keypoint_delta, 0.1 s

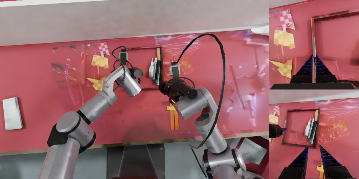R 166 864 124, -18 87 45, 98 12 15, 39. L -55 949 188, -11 93 35, 99 11 2, 11. Camera 964, 1 100 10, 100 -1 0

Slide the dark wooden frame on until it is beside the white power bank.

R501493500496499500505500501 L500500500496499500506501500
